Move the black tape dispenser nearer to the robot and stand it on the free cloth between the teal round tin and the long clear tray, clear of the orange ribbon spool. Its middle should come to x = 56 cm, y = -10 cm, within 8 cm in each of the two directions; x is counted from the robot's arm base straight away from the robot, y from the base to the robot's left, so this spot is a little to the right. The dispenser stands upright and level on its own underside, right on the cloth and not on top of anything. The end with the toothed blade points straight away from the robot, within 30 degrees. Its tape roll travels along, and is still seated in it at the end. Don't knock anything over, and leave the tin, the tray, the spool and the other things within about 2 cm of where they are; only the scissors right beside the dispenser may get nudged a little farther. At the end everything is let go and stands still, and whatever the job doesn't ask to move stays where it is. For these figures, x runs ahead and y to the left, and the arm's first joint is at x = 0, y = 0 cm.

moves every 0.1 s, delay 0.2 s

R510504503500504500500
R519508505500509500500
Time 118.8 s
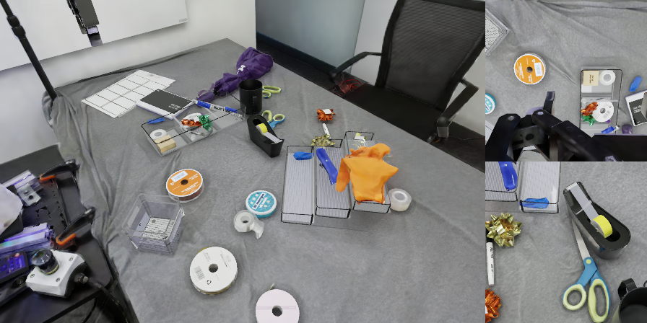C542 R416560416499600500445500584087e320479349

R536515510500514500500
R544517513500518500500
R553521515500522500500
R556523516499524500500
R557526517499524500500
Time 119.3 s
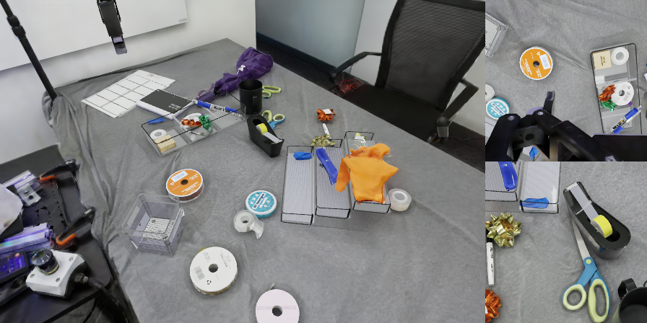C542 R431567420499600500467499594087e332475358

R557526517499524500500
R556527516500524500500
R556527515500525500500
R554530516499525500500
R554531515499524500500
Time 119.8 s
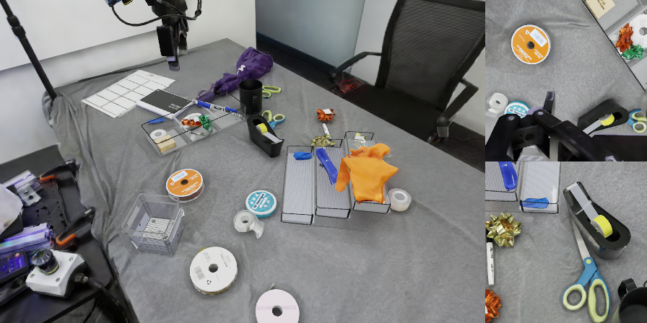C542 R461581428499600501513499599087e361476373

R553533515499524499500
R553534514499524499500
R550537514499524500500
R549539514500524500500
R543539512500522500500
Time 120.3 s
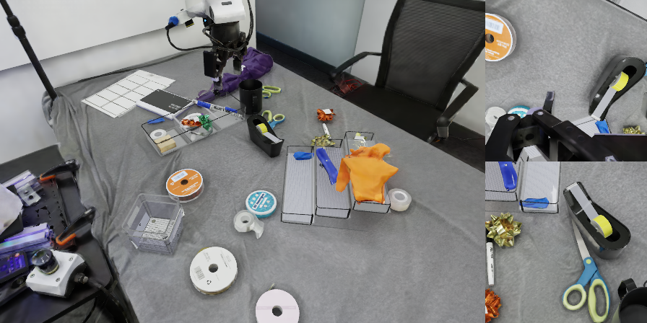C542 R488599434500600500556500583087e387490385

R537536512500520500500
R528531510500517500500
R524527507500514500500
R516521504499511500500
R512516504499508500500
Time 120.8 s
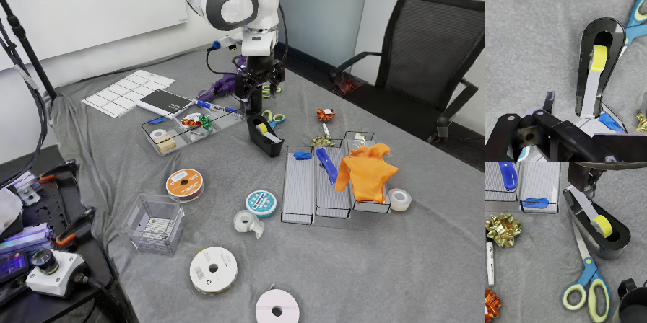C542 R507619439500600501583500556087e404509393

R507510503500505500500
R505506502500503500500
R502502500
hold
hold
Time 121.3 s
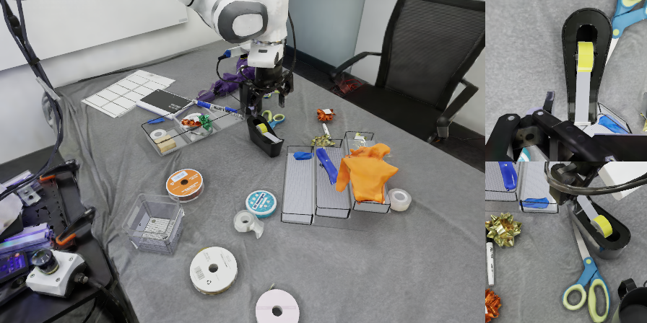C542 R511625440500600500589500546087e408517396

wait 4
R498508500
R495516501
R495529502501499500500
R496535502
R498536501
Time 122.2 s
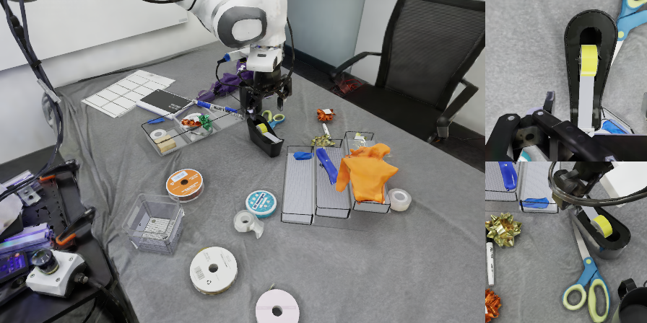C542 R510630441500600499589501546087e409518397

R499534501
R500527502
R501523501
R502515501500500500460
R501510501500500500460
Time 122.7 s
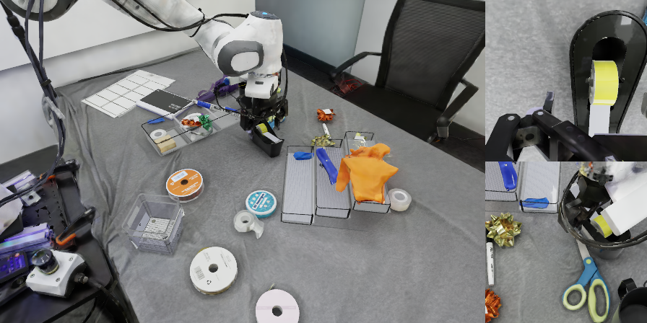C542 R509647441500600500588500547087e411526399

R501504501500500500460
R500501500500500500460
R501500501501500500460
R500500501501500500460
R500500501501500500460
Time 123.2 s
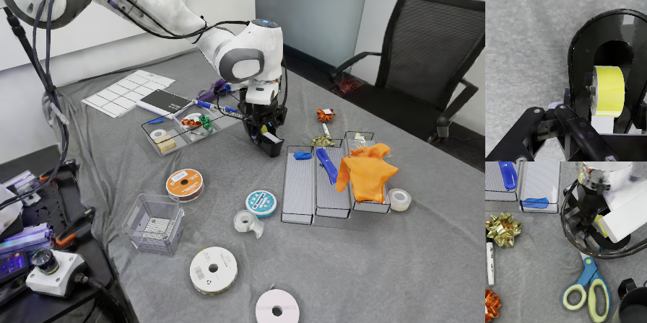C542 R509650441500600500588501547057e412529399

R500500501500499500460
R500494501
R500488500
R500473499
R498462498
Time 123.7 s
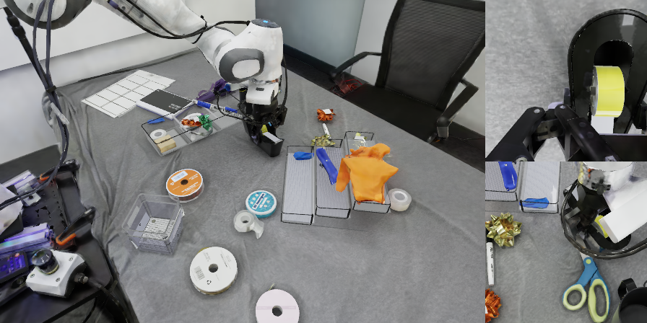C542 R509650441500600500588500547057e412528399

R494459496
R490464495
R493482496
R497494498
R501502498
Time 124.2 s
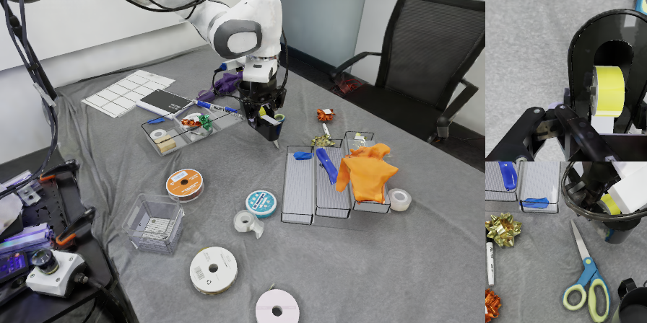C542 R507633441499600500588500547057e408518397

hold
R501497500
R501497500
R500498499
hold
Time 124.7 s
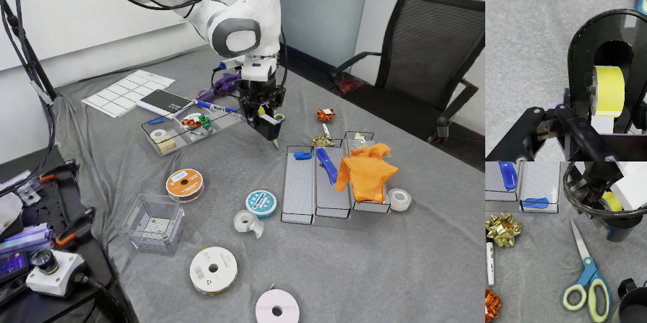C542 R507633440499600500588500548057e408517397

hold
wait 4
R495499498500493500490
R490498495500487500490
R483497493501478500490
R479496490501472500490
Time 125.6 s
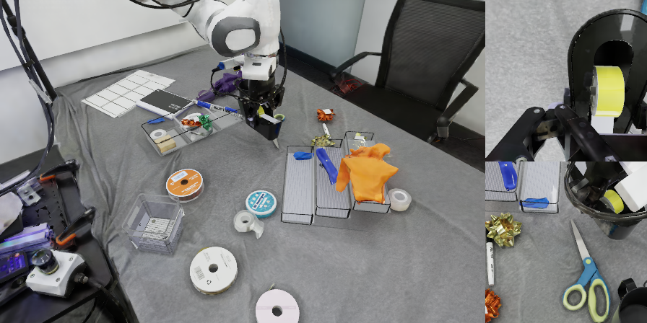C542 R506633439499600499584501554057e407515396

R476498488501468500490
R475498488501466499490
R474500489501465500490
R473501488501465500490
R474503488501465500490
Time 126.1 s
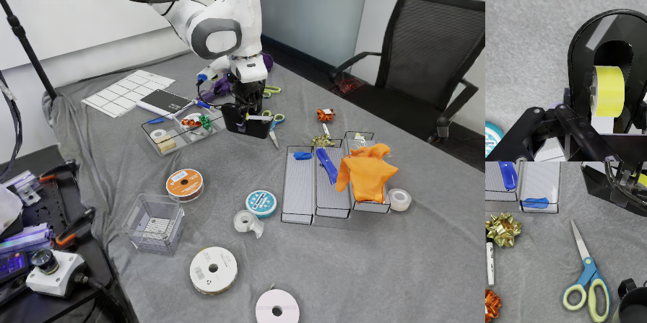C542 R494631434500600499542501591057e402505391

R475505488501465499490
R476509489501466500490
R478512490501466500490
R484518493501470500490
R489522495501474500490
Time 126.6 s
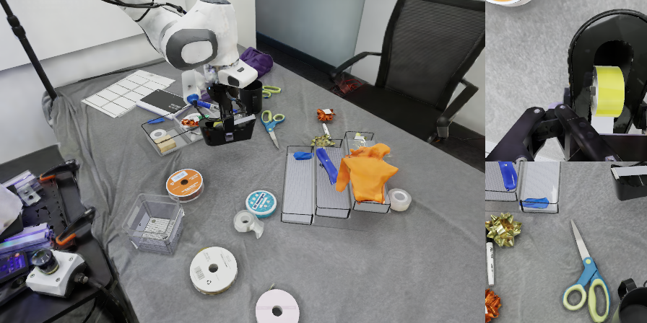C542 R481634428500600499478501597057e398498384

R496523499501482500490
R501522501501488500490
R502518502501494499490
R501515502
R501512501
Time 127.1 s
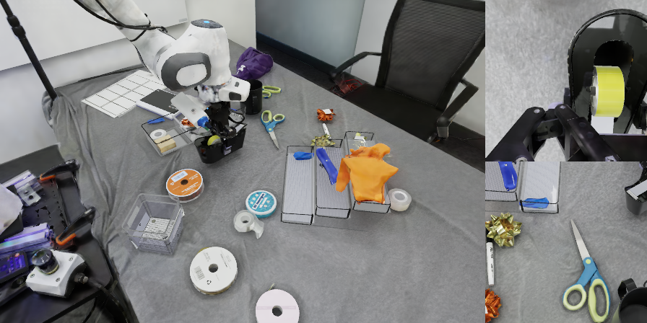C542 R477645426500600500444500583057e402501382

R502510501
R502508502
R502507502
R501504501
R502502501
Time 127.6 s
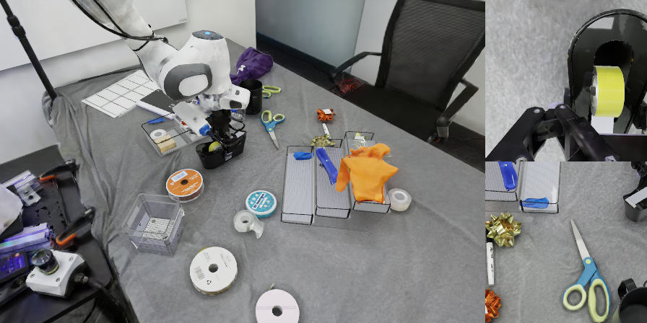C542 R476650426500600500444500583057e404504383

R502501501
R502501501
R502501501
R502502501
R501501501
R501501501
R501501501
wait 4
R501501501500500500531
R501500501500500500531
R501499500500500500531
R498498498500500501524
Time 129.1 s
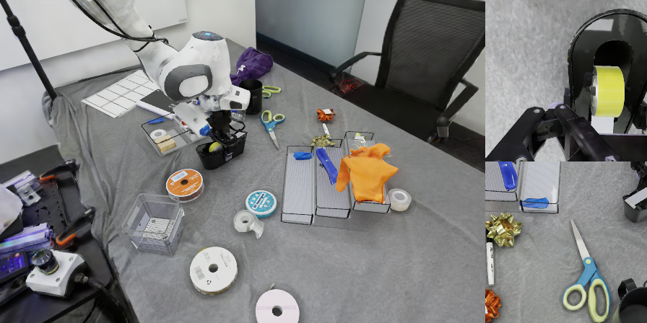C542 R477650427500600500444500583060e404504383

R497489498500500501515
R497479499500500501506
R496458499
R495445499
R495438498
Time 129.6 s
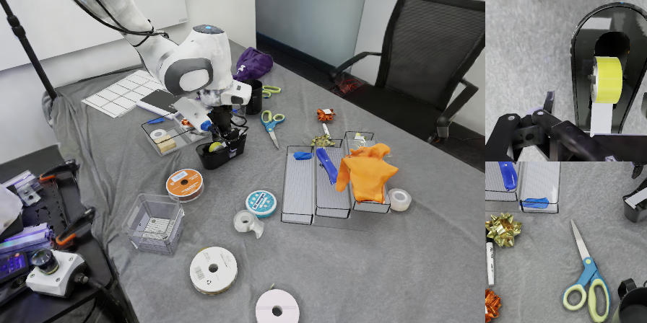C542 R478645427501600500444500583087e402501382

R495440498
R495467499
R495491499
R496507500
R499504500
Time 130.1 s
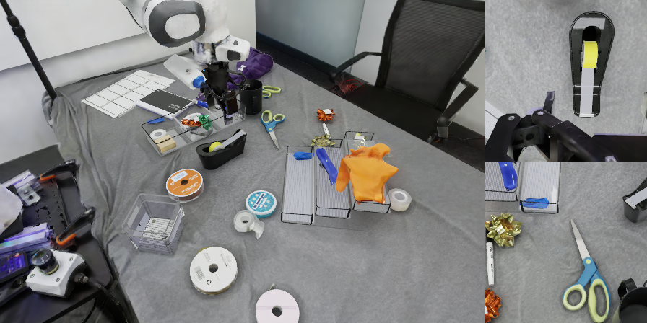C542 R478619427500600500444500583087e390489378

R499497499
R498499499
R498501500
hold
hold
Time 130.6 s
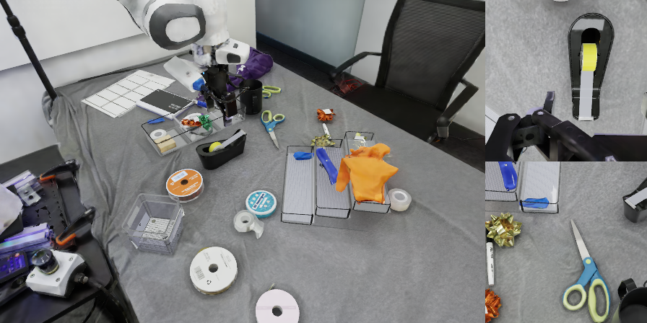C542 R477621426500600500444500583087e390490379

hold
hold
hold
hold
hold
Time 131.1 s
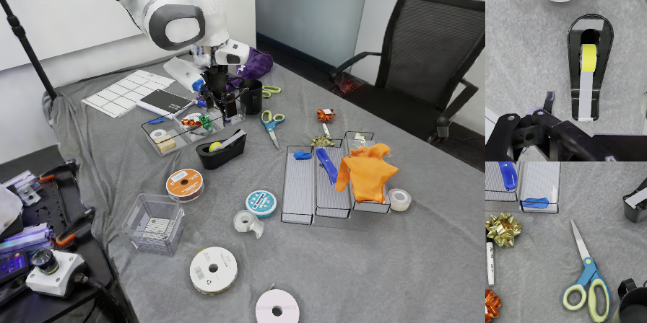C542 R477621427500600500444500583087e390490378

hold
hold
hold
hold
hold
